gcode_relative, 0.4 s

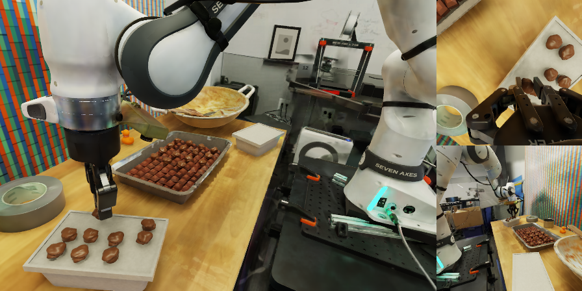R 501 428 102, 0 0 -100, -87 49 0, 23. Camera 194 665 417, 34 -83 -44, -90 -42 11

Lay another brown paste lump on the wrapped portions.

G91 G1 X-4.7 Y-61.8 Z8.8
